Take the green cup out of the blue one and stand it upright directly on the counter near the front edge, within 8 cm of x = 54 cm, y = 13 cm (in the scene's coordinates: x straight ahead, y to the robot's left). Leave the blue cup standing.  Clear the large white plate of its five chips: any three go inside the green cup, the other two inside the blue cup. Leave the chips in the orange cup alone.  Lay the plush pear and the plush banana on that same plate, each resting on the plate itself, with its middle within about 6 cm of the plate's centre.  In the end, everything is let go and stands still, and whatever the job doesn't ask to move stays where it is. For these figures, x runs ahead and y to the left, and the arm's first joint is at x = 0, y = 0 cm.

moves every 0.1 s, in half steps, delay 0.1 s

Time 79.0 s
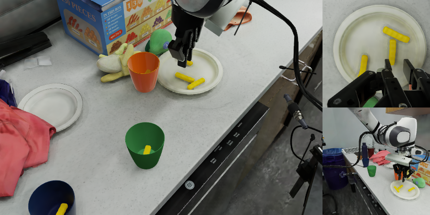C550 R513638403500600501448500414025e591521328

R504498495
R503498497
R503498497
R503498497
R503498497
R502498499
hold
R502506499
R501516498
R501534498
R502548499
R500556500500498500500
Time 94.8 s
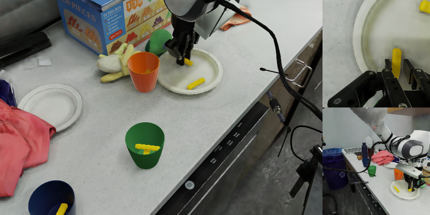C550 R514652420500600500434500425020e582531339

R500500500500500500480
R502498501500500500489
R501488502500500500489
R501476502500500500489
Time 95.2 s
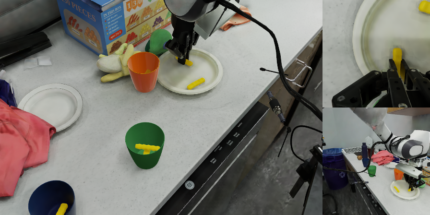C550 R513652420500600500434500425012e582530338

R501442498
R500414494
R496384472
R489368453
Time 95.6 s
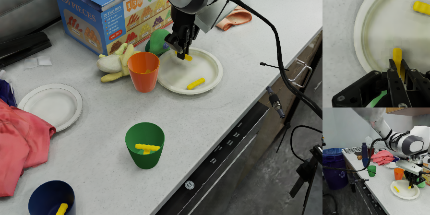C550 R512643418499600500435499424012e585527335

R479382418
R473404389
R469444363502502494490
R467474348502504494490
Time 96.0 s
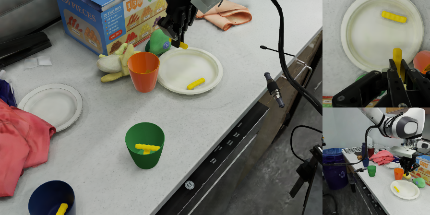C550 R506627404497600499436498424012e590521327

R468492344502504494490
R468496346502504494490
R466494352504504495490
R463492355505504497490
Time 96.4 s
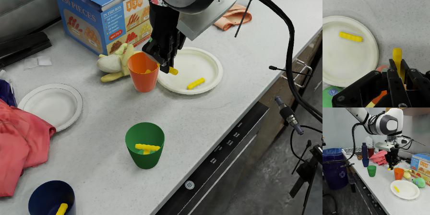C550 R499626378500600497436498423012e593517319

R462492359507504498490
R459494360506504500490
R462498378506504500490
R463502395508504502490
